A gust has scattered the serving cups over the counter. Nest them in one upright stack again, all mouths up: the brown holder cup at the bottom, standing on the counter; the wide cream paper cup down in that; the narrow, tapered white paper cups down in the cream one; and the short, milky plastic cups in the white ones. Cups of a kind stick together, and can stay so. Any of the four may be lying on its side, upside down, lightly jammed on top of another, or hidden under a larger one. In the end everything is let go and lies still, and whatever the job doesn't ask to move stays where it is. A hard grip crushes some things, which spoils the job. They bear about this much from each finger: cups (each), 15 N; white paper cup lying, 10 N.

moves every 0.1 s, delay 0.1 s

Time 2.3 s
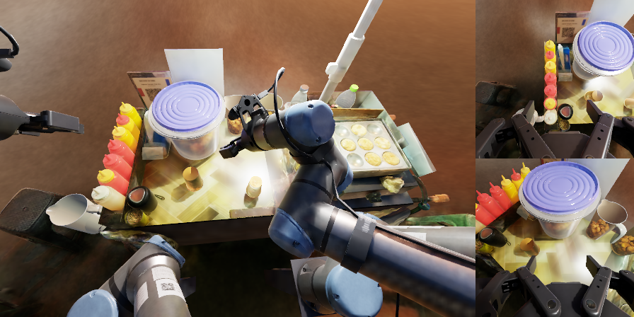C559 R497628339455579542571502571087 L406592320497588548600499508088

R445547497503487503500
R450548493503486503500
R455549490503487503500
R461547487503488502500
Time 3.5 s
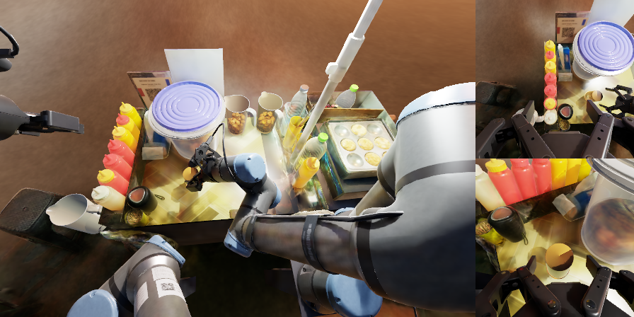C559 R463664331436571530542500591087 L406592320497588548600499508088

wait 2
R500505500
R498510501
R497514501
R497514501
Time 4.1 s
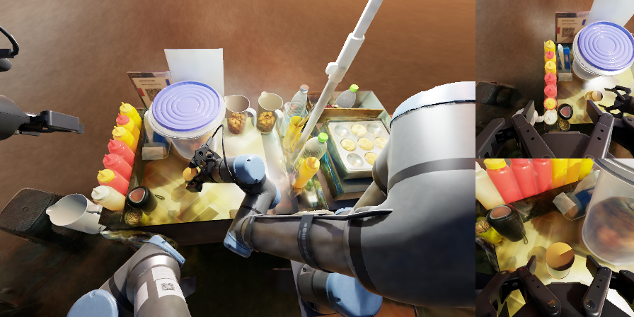C559 R462666331436571529542500591087 L406592320497588548600499508088

R498508501
R499508501
R498508501
R498509501
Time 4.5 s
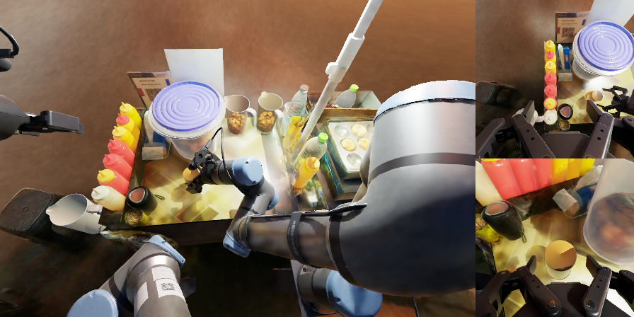C559 R462670331436571529542500591087 L406592320497588548600499508088

R498508501
R498507501
R498508501
R498507501
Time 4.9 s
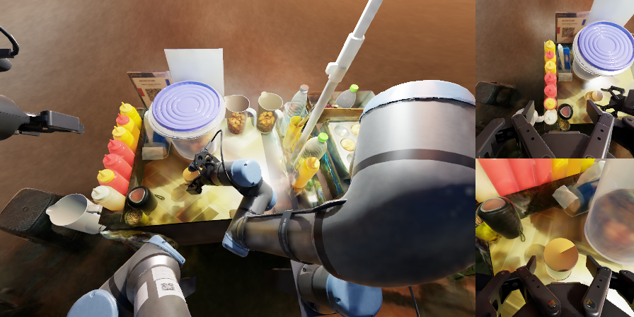C559 R461673331436571529542500591087 L406592320497588548600499508088

R498506500
R499505500
R499505500
R499505501
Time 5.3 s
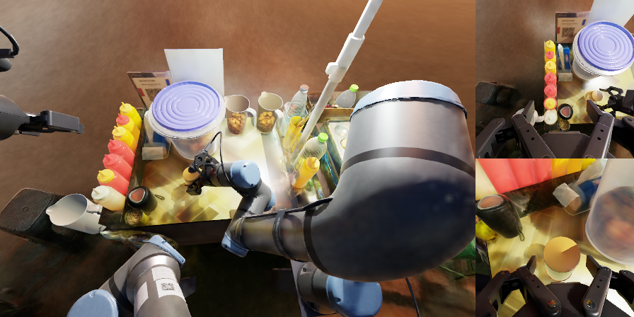C559 R460675331436571529542500591087 L406592320497588548600499508088

R499505501
R499503501
R500503501
R499502501
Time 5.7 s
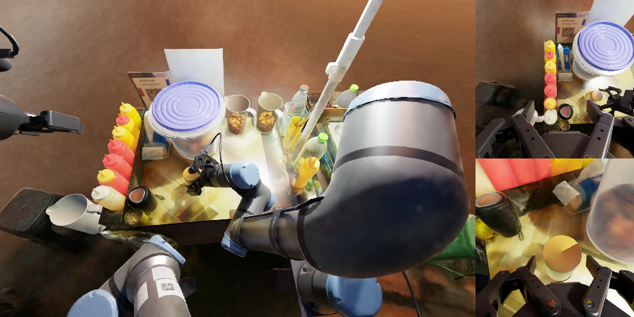C559 R460676331436571529542500591087 L406592320497588548600499508088

R499503501
R499503500
R500503500
R500503500
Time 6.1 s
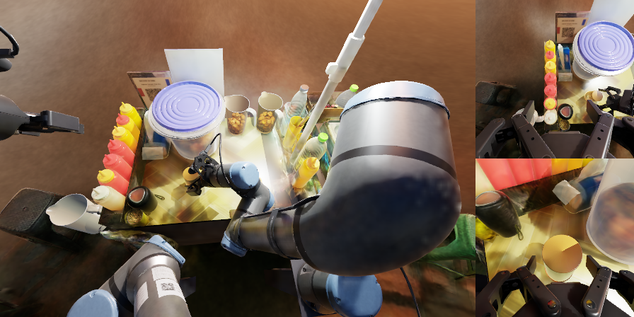C559 R460677331436571529542500591087 L406592320497588548600499508088

R500504500
R500504501
R499504501
R499503501
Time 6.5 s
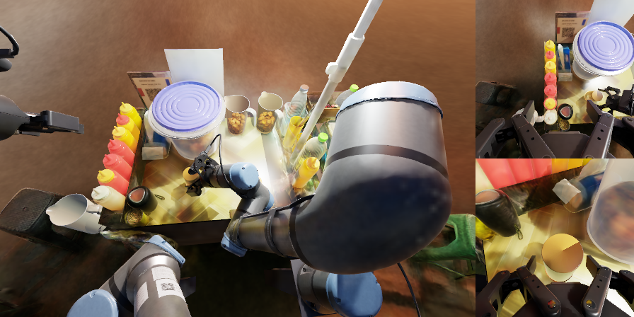C559 R460678331436571529542500591087 L406592320497588548600499508088

R499503500
hold
hold
hold
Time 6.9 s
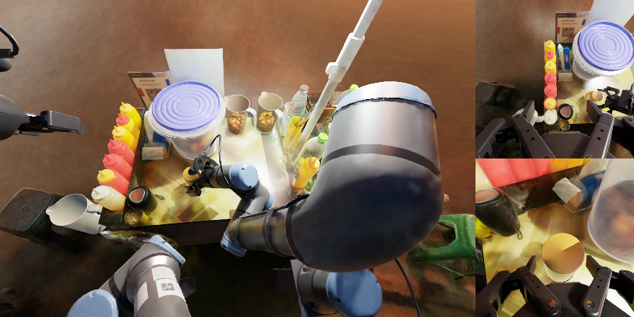C559 R460679331436571529542500591087 L406592320497588548600499508088

hold
R500500500500500500477
R500500500500500500477
R500500500500500500479
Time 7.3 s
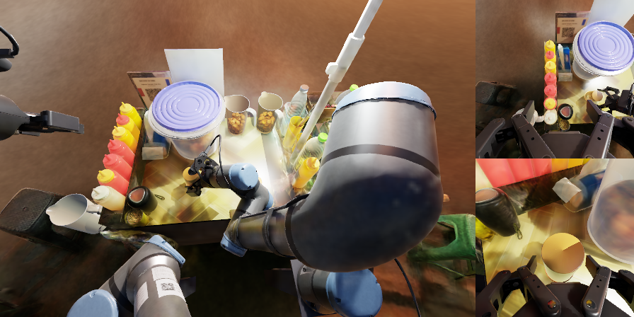C559 R460679331436571529542500591078 L406592320497588548600499508088

R500500500500500500494
hold
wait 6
R500495500
R500489500
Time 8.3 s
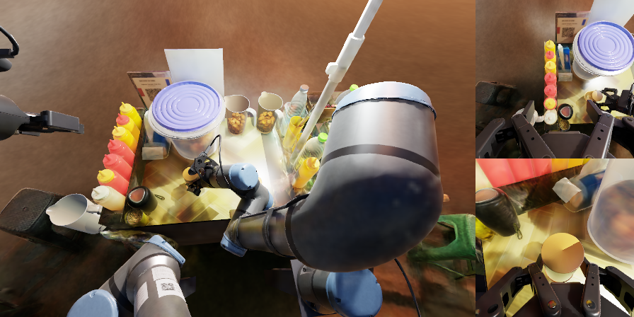C559 R460679331436571529542500591064 L406592320497588548600499508088

R500484500
R500483501
R500483501
R499483501
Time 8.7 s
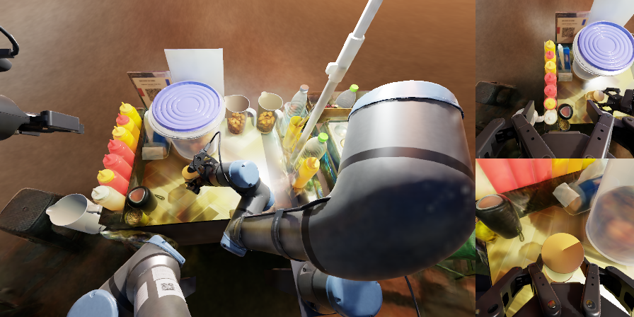C559 R460674331436571529542500591064 L406592320497588548600499508088

R499483500
R500483500
R500483500
R500483501
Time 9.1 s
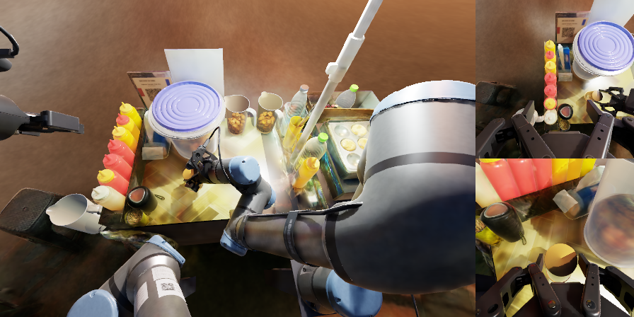C559 R460669331436571529542500591064 L406592320497588548600499508088

R499483501
R500483501
R500483500
R500483500
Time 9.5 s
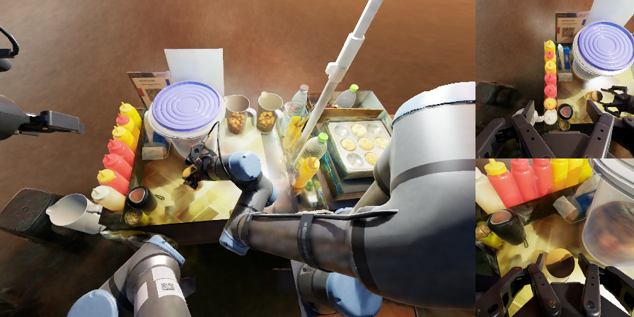C559 R460663331436571529542500591064 L406592320497588548600499508088

R499483500
R499483501
R500483501
R500483500
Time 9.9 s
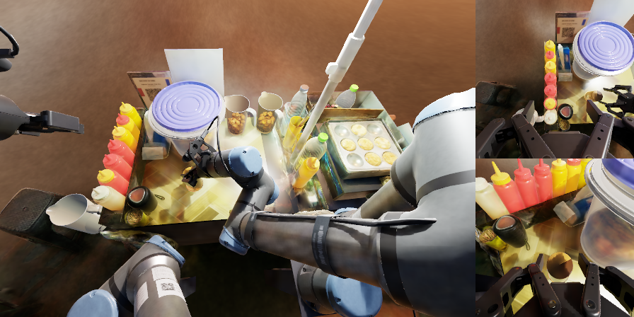C559 R460658331436571529542500591064 L406592320497588548600499508088

R500489500
R500494500
hold
hold
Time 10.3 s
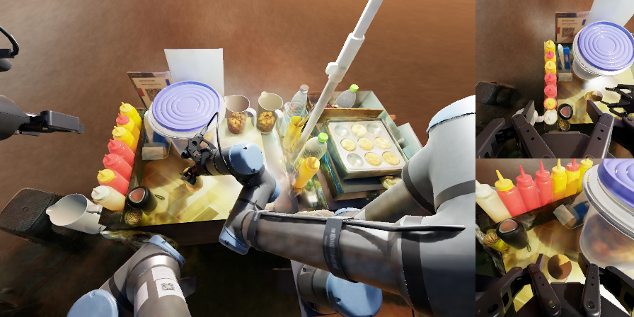C559 R460654331436571529542500591064 L406592320497588548600499508088

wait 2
R500504501500500500524
R500510501500500500524
R500516500500500500522
R500517500500500500510
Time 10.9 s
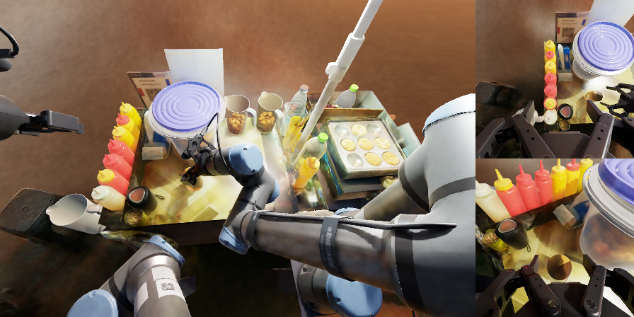C559 R460656332435570529542500591083 L406592320497588548600499508088

R500517500
R500517500
R501517499
R501517500
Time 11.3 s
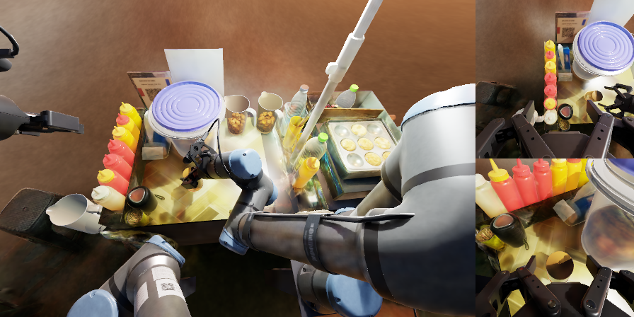C559 R459661332435570530542500591088 L406592320497588548600499508088

R501517500
R501517500
R501511500
R501510500
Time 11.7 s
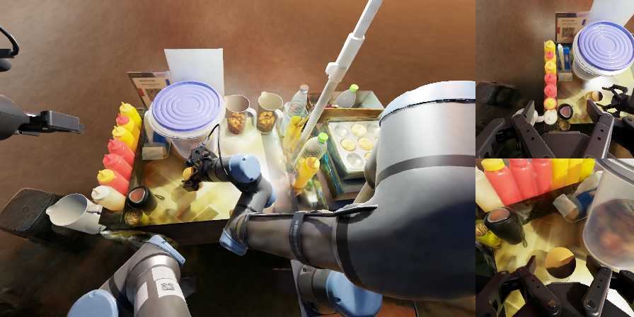C559 R459667332435570530542500591088 L406592320497588548600499508088

R501510500
R501512500
R501511500
R501510500
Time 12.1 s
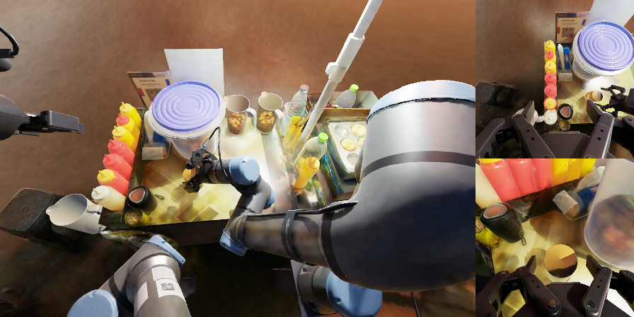C559 R459670332435570530542500591088 L406592320497588548600499508088

R501510500
R501509500
R501508500
R501507500
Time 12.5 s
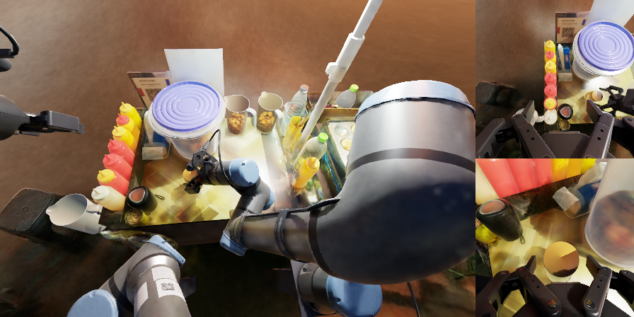C559 R459673332435570530542500591088 L406592320497588548600499508088

R501507500
R501507500
R501506499
R501505499
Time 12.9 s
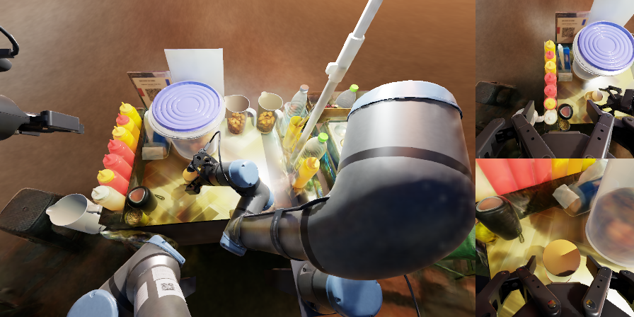C559 R459675332435570530542500591088 L406592320497588548600499508088

R501505500
R501505500
R501505500
R501504500
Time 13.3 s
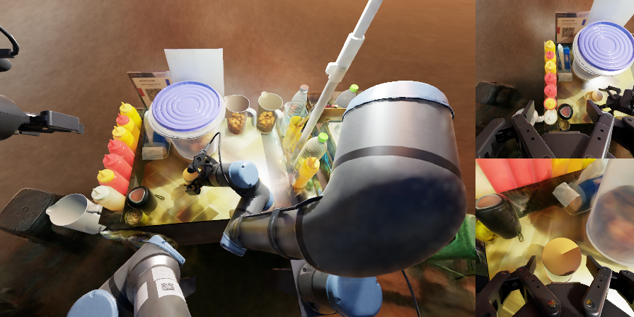C559 R459676332435570530542500591088 L406592320497588548600499508088

R501504500
R501504500
R501504500
R501505500
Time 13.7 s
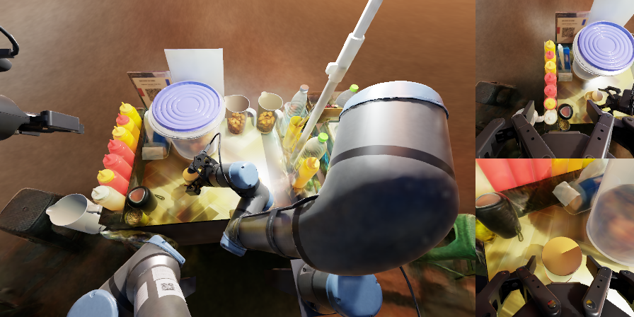C559 R459677332435570530542500591088 L406592320497588548600499508088

R501505500
R501505500
R501504500
R501504500
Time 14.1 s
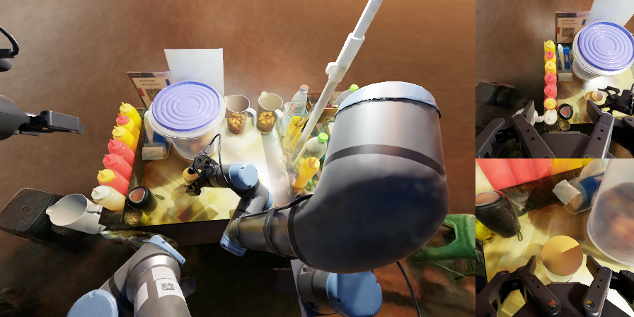C559 R459678332435570530542500591088 L406592320497588548600499508088

R501503500
R501502499
R501502499
R501502500
hold
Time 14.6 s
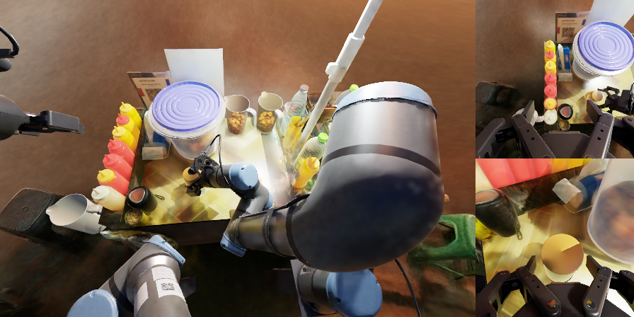C559 R459679332435570529542500591088 L406592320497588548600499508088

hold
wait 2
R500500500500500499476
R500500500500500499476
R500499500500500500477
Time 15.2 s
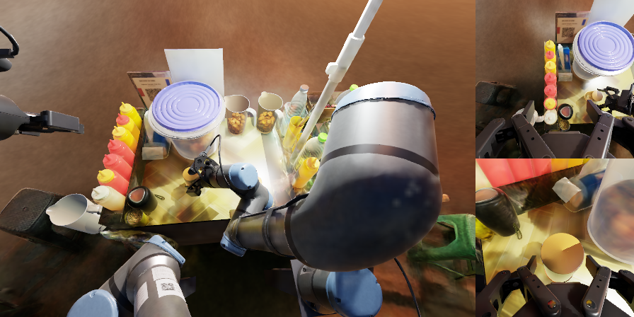C559 R460679332436571529542500591078 L406592320497588548600499508088

R499498500500500501493
hold
hold
hold
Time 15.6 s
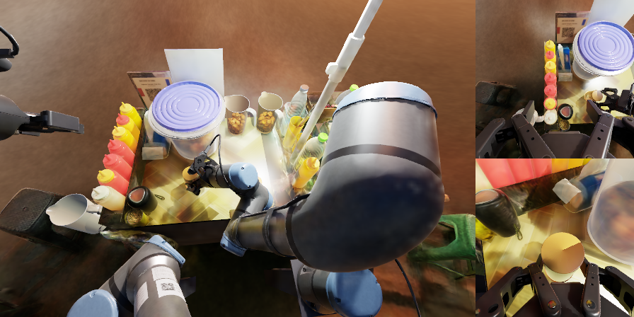C559 R459679332436571529542500591064 L406592320497588548600499508088

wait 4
R500495500
R500489500
R500484500
R500483500
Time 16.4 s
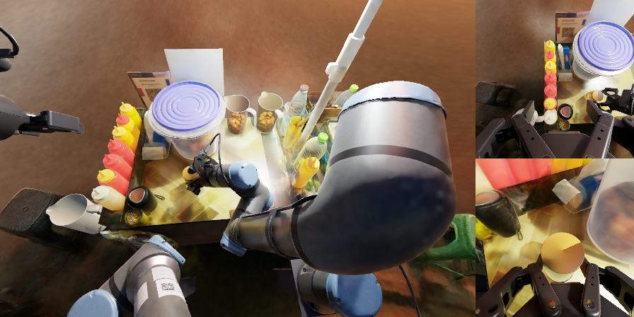C559 R460677332436571529542500591064 L406592320497588548600499508088

R500483500
R499483500
R499483500
R499483500
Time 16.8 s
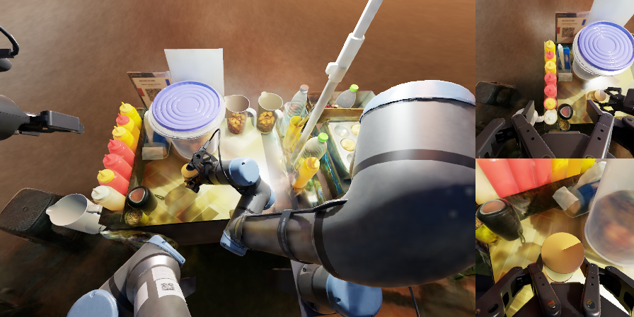C559 R460671332436571529542500591064 L406592320497588548600499508088

R499482500
R499483500
R499483500
R499483500
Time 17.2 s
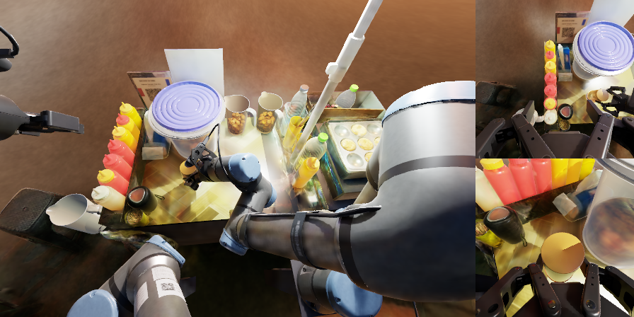C559 R460666332436571529542500591064 L406592320497588548600499508088

R499482500
R499483500
R499483500
R499483500
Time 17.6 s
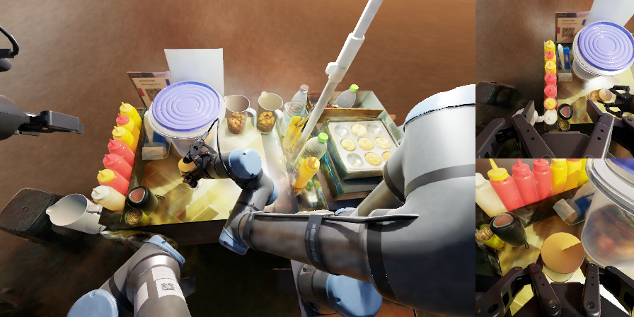C559 R460660332436571529542500591064 L406592320497588548600499508088

R499483500
R499483500
R499488500
R500494500
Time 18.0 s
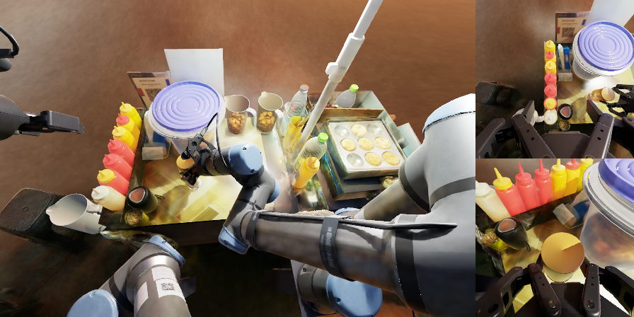C559 R460655332436571529542500591064 L406592320497588548600499508088

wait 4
R500498499501499499500
R503496499502498496500
R506493499503496492500
R509489499505493489500
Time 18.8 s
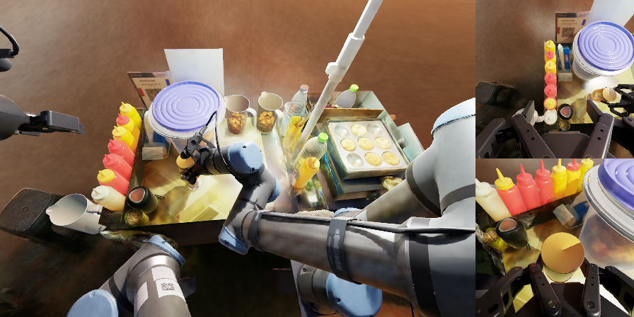C559 R461653331438572529540498591064 L406592320497588548600499508088

R513486498506491487500
R518483497506489486500
R521481495506489485500
R523480494505488485500
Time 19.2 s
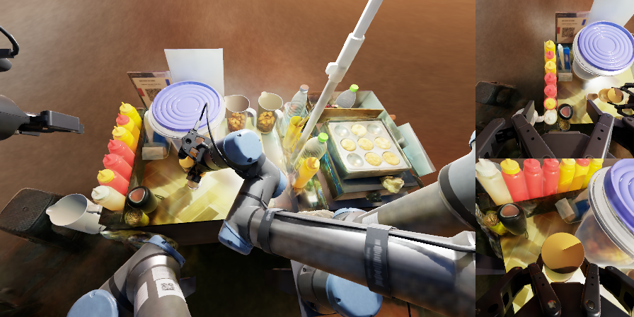C559 R466649331447580528528485595064 L406592320497588548600499508088

R524481494505489486500
R523483494504490488500
R520487495503492490500
R512491496502495494500
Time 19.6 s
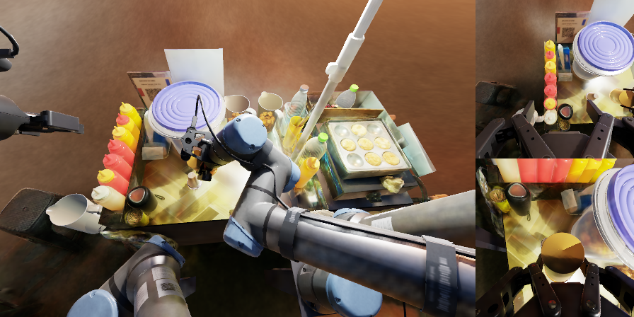C559 R475642329458587527512476596064 L406592320497588548600499508088

R504495499501498497500
R500498500
hold
hold
